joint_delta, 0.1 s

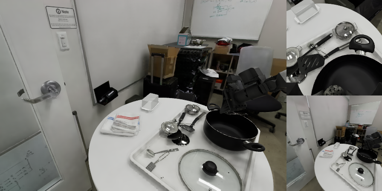R joints -18 119 69 3 -2 11, 471 -135 177, 67 -18 -72, -41 -90 -16, 43. Camera 346 590 579, 62 -64 -46, -71 -70 1

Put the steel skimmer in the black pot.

R487482481499509488457
